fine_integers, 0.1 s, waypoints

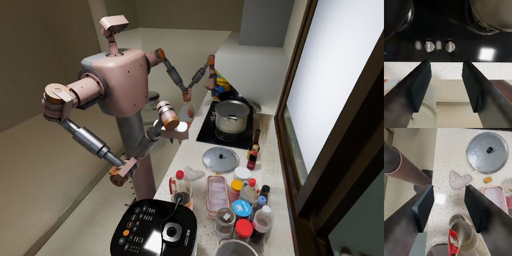R 394 -151 326, -7 44 -89, 99 16 0, 37. L 390 611 258, 11 1 -99, 8 -100 0, 36. Camera 718 -812 907, -28 78 -56, 94 34 0
39378,-15121,32617,-17899,-20946,-4216,3669,38969,61127,25822,-31317,-1198,-1669,3599

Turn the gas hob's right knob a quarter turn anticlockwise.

39366,-15143,32595,-17876,-20978,-4315,3604,39756,61046,23445,-31324,-1156,-1738,3632
